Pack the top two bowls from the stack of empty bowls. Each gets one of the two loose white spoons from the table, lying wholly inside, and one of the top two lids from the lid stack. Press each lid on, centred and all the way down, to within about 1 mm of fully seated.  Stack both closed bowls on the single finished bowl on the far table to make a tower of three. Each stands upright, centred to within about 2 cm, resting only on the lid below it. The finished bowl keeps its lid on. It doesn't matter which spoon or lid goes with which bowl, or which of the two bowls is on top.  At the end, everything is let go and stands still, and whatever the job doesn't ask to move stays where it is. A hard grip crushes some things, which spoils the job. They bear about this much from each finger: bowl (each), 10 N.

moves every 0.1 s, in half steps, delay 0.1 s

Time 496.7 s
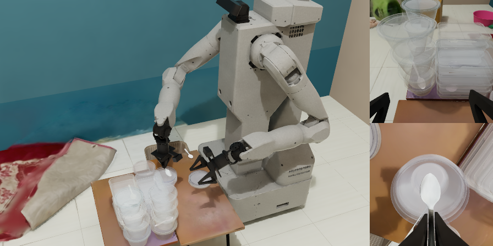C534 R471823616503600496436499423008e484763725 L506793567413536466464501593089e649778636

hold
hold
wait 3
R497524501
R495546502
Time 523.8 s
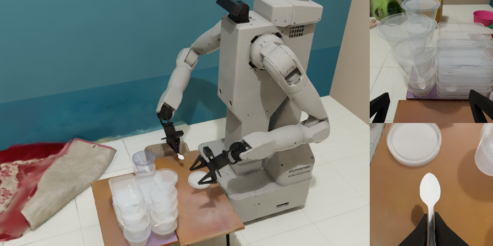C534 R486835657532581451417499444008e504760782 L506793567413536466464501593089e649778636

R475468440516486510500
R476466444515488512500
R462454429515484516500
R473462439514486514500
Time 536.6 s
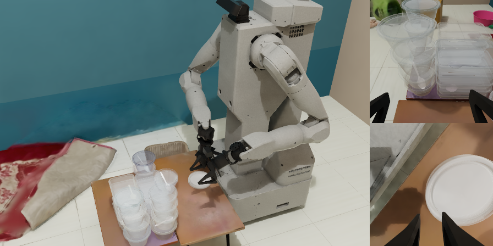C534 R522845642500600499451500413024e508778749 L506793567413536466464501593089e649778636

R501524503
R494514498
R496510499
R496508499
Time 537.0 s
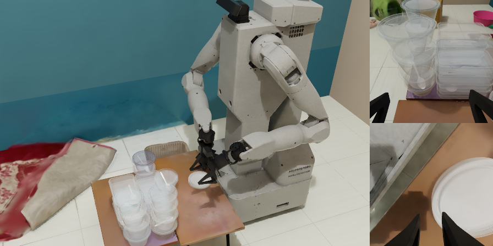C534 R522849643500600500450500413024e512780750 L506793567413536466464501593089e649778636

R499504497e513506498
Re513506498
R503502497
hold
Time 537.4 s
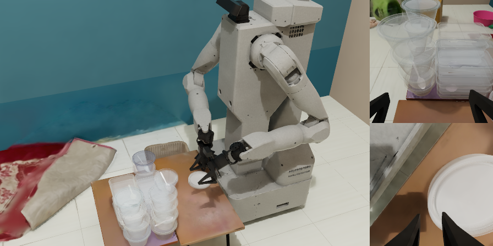C534 R521850643499600499450499413024e513781750 L506793567413536466464501593089e649778636

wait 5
R503516499
R504532495
R506530496
R505518498
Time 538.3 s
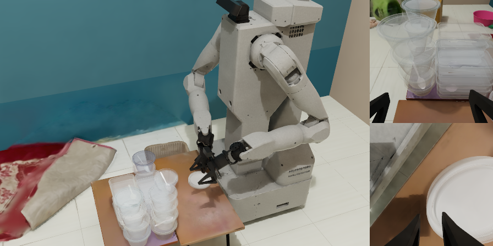C534 R521853642499600500450500413024e514781749 L506793567413536466464501593089e649778636

R503510499
R503508499e517508500
R500504500501500498495e516508502
R505502504501500498495
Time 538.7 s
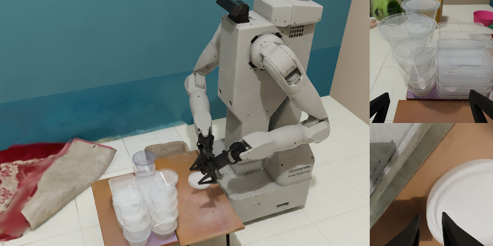C534 R521855642500600500450500413023e516782749 L506793567413536466464501593089e649778636

R499500502500500500495
R501500503500500500495
R501500503500500500495
R499500502500500500495
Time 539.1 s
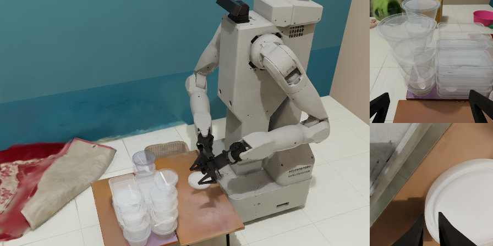C534 R521855641500600499450500413015e517783748 L506793567413536466464501593089e649778636

R499500502500500500495
R500500500500500500495
R500500500
hold
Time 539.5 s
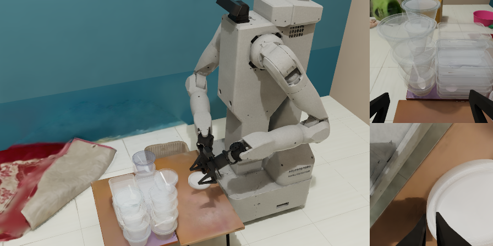C534 R521855641500600499450500413011e517783749 L506793567413536466464501593089e649778636

hold
R496490501500500500495
R489482500500500500507
R492452499
R494428498
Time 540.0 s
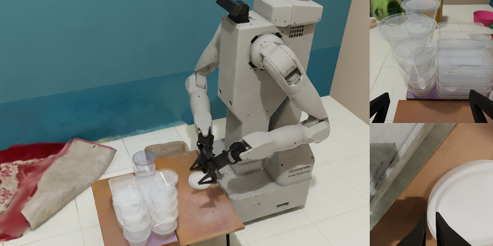C534 R522853642502600500450501413011e516782749 L506793567413536466464501593089e649778636

R470400489
R451386482
R409404469
R382430457
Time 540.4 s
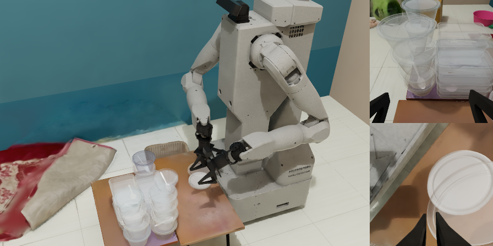C534 R518835640502600501451502413011e509779748 L506793567413536466464501593089e649778636

R372458454
R376470455e427460454
R393472455e432458454
R392472457
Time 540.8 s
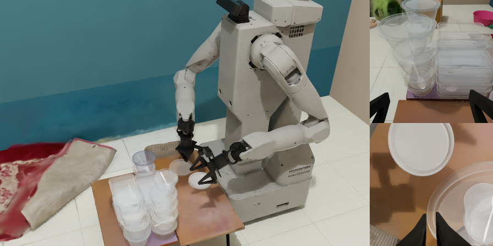C534 R495828633502600500450501413011e498773741 L506793567413536466464501593089e649778636

R412484466
R437496473
R471510485e473478486
R494522494e477480494
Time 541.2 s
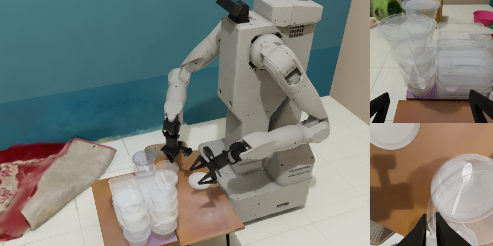C534 R480825628500600500450500413011e491769736 L506793567413536466464501593089e649778636

R497518501
R491506497
R492506497
R494506498e485488499
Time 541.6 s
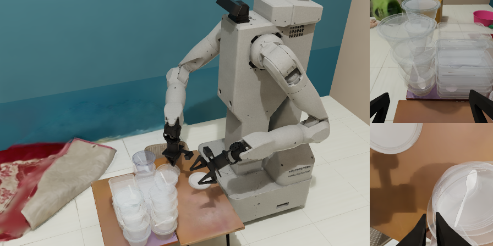C534 R481829627501600501451501413011e489767735 L506793567413536466464501593089e649778636

R496504499e485486499
R492496499
R494496500
R496498499
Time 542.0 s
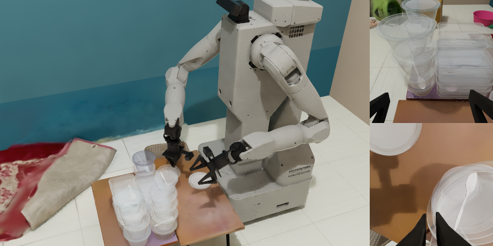C534 R482830627501600500451501413011e488766734 L506793567413536466464501593089e649778636

R496498499
R496498499
R496498499
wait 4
R493512502
R489522502
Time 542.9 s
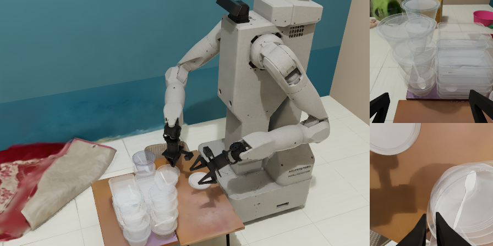C534 R481830627501600500451500413011e488766734 L506793567413536466464501593089e649778636

R490524503
R499518502
R506514502
R506512502e494494500
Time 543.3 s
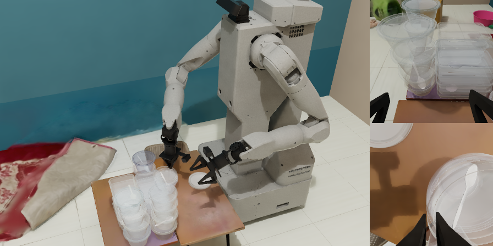C534 R478834627500600500450500413011e488766734 L506793567413536466464501593089e649778636

R506508502500500500515e491492501
R499502502502500501515
R498500499500500500510
hold
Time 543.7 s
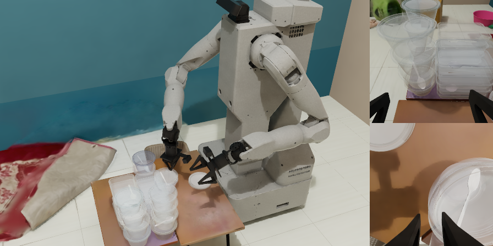C534 R479835627500600500450500413024e487765734 L506793567413536466464501593089e649778636

hold
hold
R503492499
R503482499
R494478487
